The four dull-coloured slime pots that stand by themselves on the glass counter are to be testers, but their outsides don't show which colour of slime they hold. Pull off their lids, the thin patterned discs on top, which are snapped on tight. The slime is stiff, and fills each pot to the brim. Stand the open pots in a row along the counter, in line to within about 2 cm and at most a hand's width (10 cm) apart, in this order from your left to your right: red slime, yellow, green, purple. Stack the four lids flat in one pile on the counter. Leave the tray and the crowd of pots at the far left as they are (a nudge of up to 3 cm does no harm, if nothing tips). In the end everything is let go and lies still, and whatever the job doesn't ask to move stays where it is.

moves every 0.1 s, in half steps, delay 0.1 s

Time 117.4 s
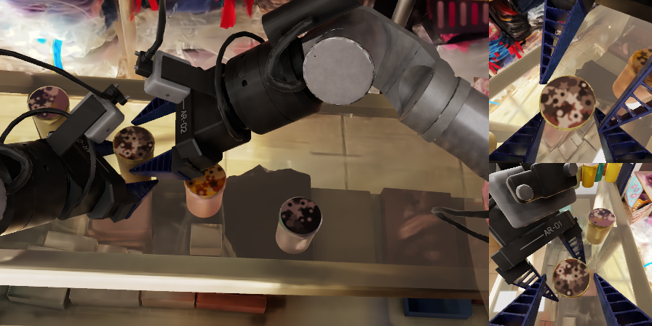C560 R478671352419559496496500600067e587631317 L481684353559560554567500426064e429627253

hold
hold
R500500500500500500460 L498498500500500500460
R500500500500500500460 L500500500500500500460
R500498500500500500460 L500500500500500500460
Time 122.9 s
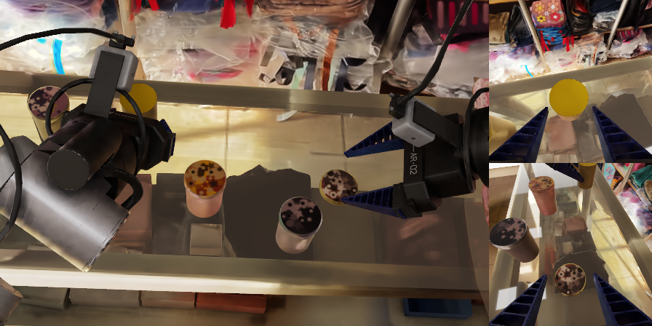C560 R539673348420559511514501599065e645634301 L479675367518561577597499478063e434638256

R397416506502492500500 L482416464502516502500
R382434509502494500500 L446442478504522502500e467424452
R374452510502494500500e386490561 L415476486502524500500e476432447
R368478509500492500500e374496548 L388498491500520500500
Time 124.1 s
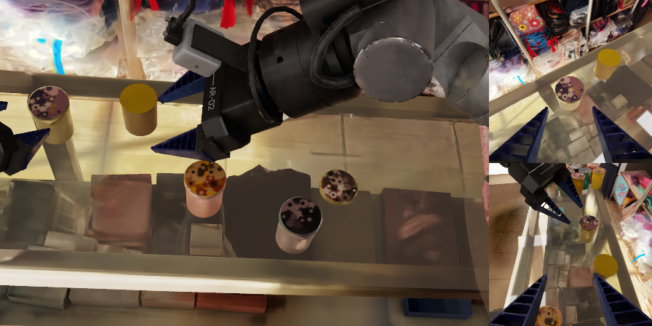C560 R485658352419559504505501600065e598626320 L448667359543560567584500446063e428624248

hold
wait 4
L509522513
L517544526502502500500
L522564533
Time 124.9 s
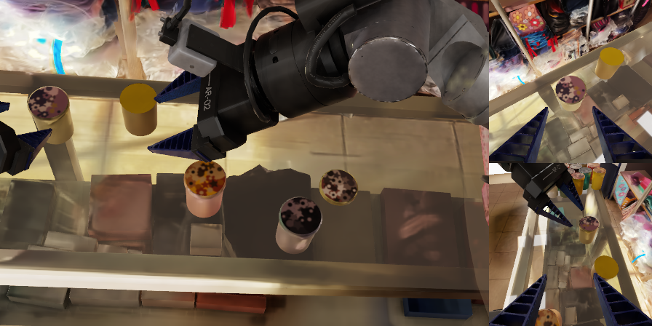C560 R484658352419559504505501600065e597626320 L449670360543560567584500446063e428626250

L524570539
L519552528
L512530517
L503512510
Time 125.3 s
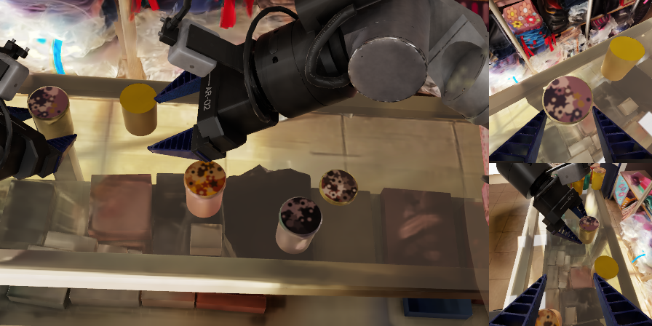C560 R484658352419559504505500600065e597626320 L453682366544560567584500446063e431632255

L502504504
hold
hold
hold
L498500500500500500460
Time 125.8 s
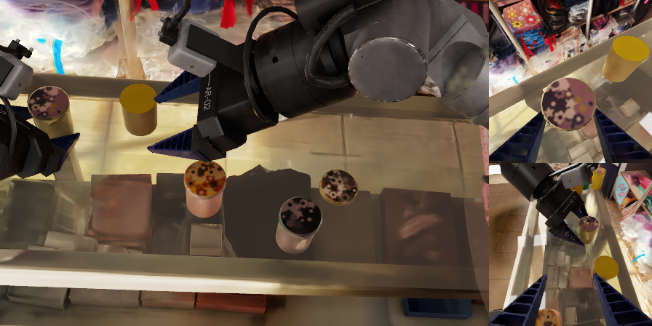C560 R484658352419559504505500600065e597626320 L453683367544560567584500446063e431633256

L498500500500500500460
L498500500500500500460
L500498500500500500460
L515488492500504500460
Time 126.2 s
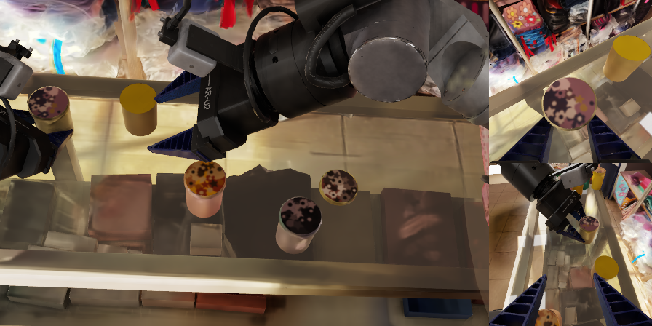C560 R484658352419559504505500600065e597626320 L453683367543560567584500446042e431633256

Re507488505 L530476483500508500460
Re507486505 L558474468500520500490
R504500504 L579478457500530500490
L586488452500532500490
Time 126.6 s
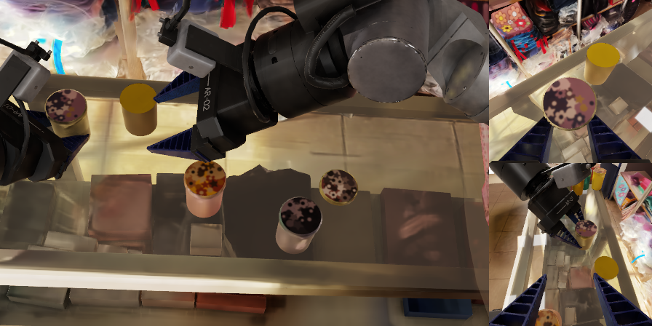C560 R484658352419559504505500600065e597625321 L462679363550560562578500437042e431632255

L584494455500528500490
L564498465500516500490
L547500473500506500490e506514485
R488512501 L524500487e507514489
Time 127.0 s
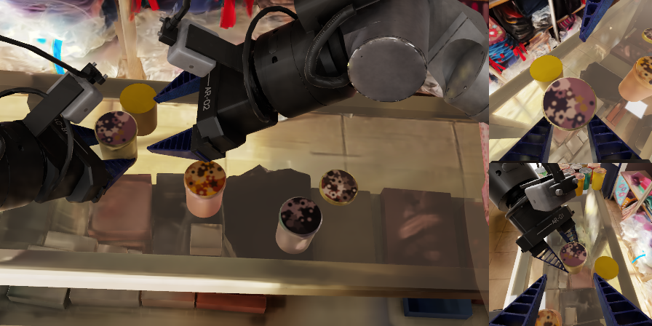C560 R484658352419559504505500600065e597625321 L476678355559560554567500426042e431632253

R476524501e482496500 L509498495
R466534500e472496497
R464536502
R470528501
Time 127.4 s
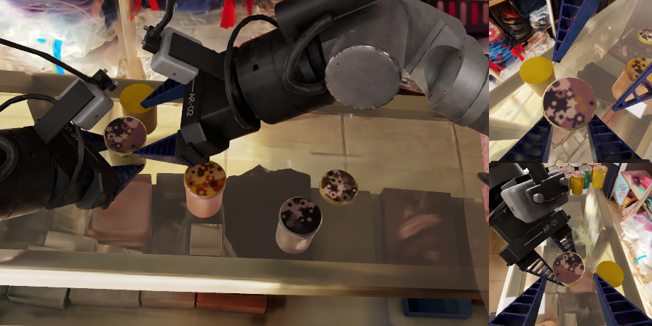C560 R479663353419559504505500600065e594624321 L478678354559560554567500426042e431633252

R482516500
R492506501
R496502500
hold
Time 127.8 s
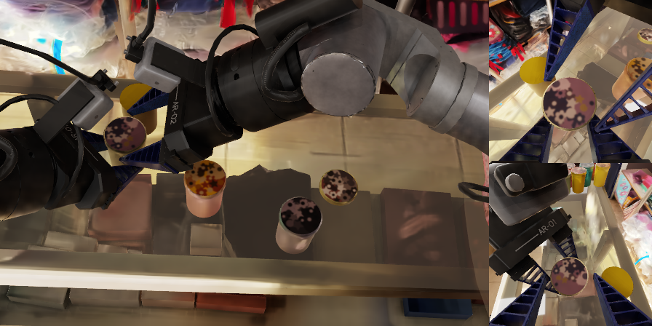C560 R476666353419559504505501600065e590625320 L478678354559560554567500426042e431633252

hold
hold
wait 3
R500500500500500500460
R500500500500500500460
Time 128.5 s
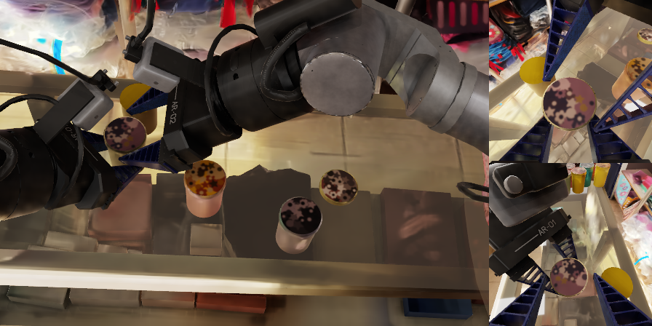C560 R476666353419559504505500600059e589625320 L478678354559560554567500426042e431633252

R500500500500500500460
R502500502500500500460
R502494500500500500460
R500486500500500500460e507478509
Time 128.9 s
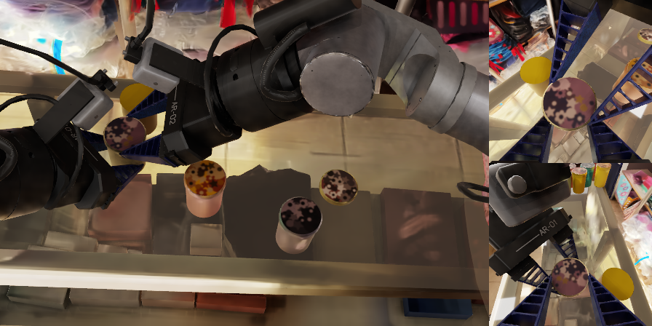C560 R476666352419559503505501600048e590624320 L478678354559560554567501426042e431633252

R504476500e513472512
R506468501
R534466500 L496504500
R563474497
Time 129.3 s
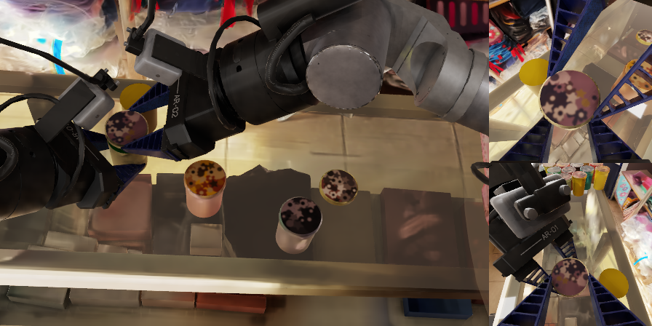C560 R477662352419559504505500600048e592621321 L478678354559560554567501426042e431633252

R567488496
R557492491
R533496494
R510498497
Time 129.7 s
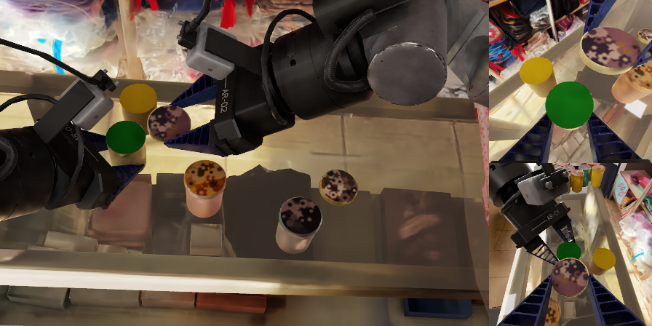C560 R490659352419559504505500600048e604621322 L478678354559560554567500426042e431633252

R500500496
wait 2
R521508496 L500502500
R541516495 L500504500
R573528494500504500490 L500506502
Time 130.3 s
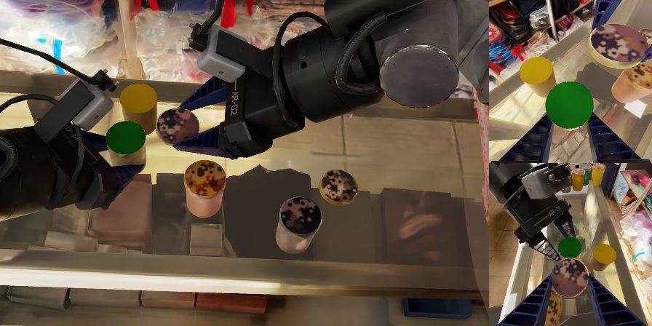C560 R492660352419559504505500600048e608622322 L478678353559560554567500426042e431633252

R592534490 L500508502
R612544489500506500490 L500510502
R620548488500508502490 L502510502
R626552486500508502490e608536434 L502510502
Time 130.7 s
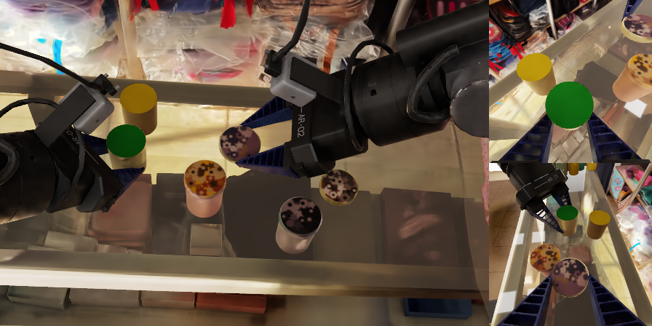C560 R516669350419558508509500600048e629627315 L478680353559560554567500426042e432634252

R627552484498508500490e601530427 L500510502
R604544488498506500490 L500510502
R582538491 L500508502e508516501
R553532494 L500504502e508516501
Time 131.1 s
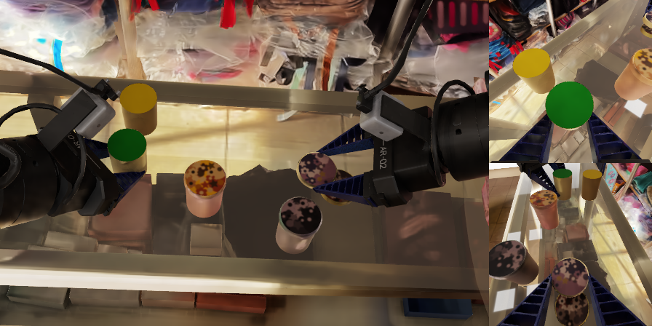C560 R536677348420559510512500599048e645631304 L478682353559561553567500426042e432635251

R536530498 L500500504
R518520500
R512514501
R504506500
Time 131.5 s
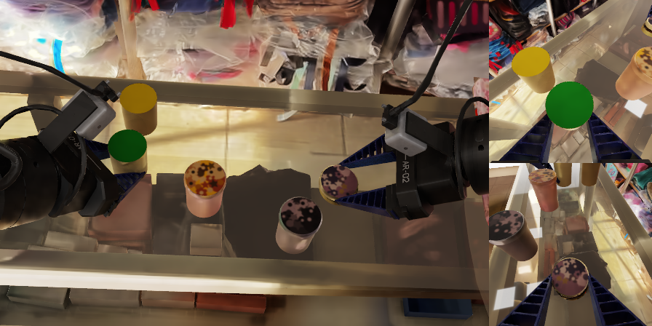C560 R542682347419558510513500599048e649632299 L478683354559560554567500426042e433637252

R504502502
hold
hold
R502500502500502500518 L500500500500500500523
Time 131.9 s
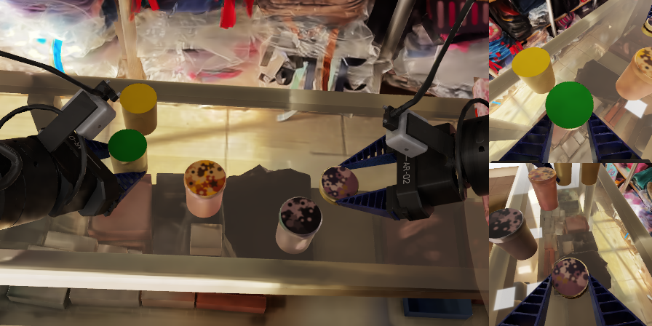C560 R542683347419558510513500599048e649632299 L478683354559560554567500426042e433637252

R502500502500502500518 L500498500500500498523
R510484497500500500516 L493484493500500498520
R517468496 L485472486
R497444494500498500500 L474452477
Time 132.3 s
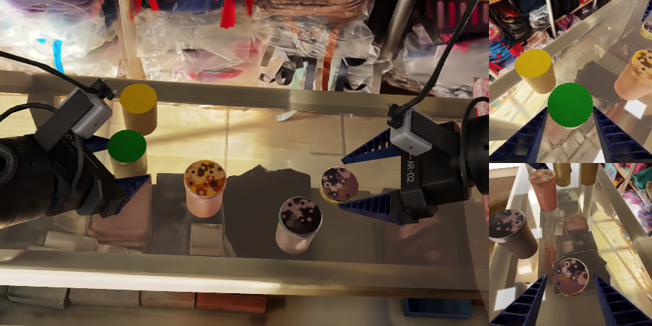C560 R544680347419558510513501599065e649630300 L477680353559560554567500426063e432635250

R473426491500494500500 L469436470
R439416489502488500500 L484428466
R419422489502486500500 L504430464
R399448484502484500500 L549464457
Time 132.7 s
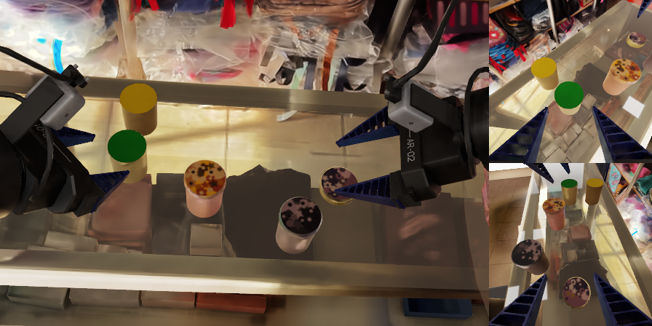C560 R536667345419559506508501600065e646626305 L473668347559560554568500426063e430630245

R393476486502484500500 L582498451
R401498485500488500500e413522540 L590514450
R415508488500492500500e420524527 L579514457
R439510491500494500500 L558510466
